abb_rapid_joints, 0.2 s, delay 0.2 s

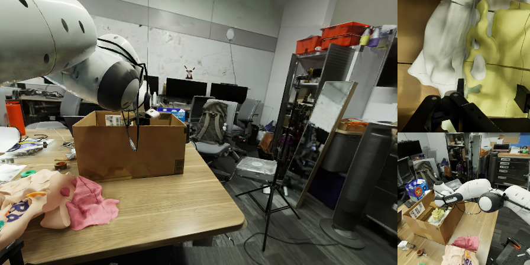R joints -1 72 23 -48 -27 126 74, 827 145 115, 18 3 -98, 81 56 17, 58. Camera 3 -260 450, 96 12 -27, 15 -99 9
MoveAbsJ [-1.0,71.7,22.5,-47.5,-27.1,126.2,74.1], vmax, fine, tool0;
g_MoveTo 57.6;

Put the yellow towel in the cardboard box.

MoveAbsJ [-1.2,70.6,22.6,-48.8,-27.0,126.4,74.7], vmax, fine, tool0;
g_MoveTo 58.5;
